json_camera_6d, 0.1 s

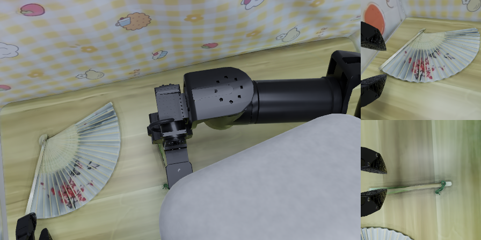R -25 44 831, -4 23 97, -99 15 -8, 27. L -312 230 767, -28 -35 89, 35 83 44, 44. Camera 889, 0 -23 -97
{"right": {"position": [-0.025, 0.044, 0.831], "rotation": [0.163, 0.962, -0.217, -0.986, 0.149, -0.078], "gripper": 0.027}, "left": {"position": [-0.312, 0.230, 0.767], "rotation": [0.893, -0.438, 0.105, 0.354, 0.827, 0.436], "gripper": 0.044}}

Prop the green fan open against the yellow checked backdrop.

{"right": {"position": [-0.033, 0.046, 0.834], "rotation": [0.214, 0.953, -0.216, -0.977, 0.205, -0.065], "gripper": 0.026}, "left": {"position": [-0.312, 0.230, 0.767], "rotation": [0.894, -0.436, 0.105, 0.353, 0.828, 0.435], "gripper": 0.045}}
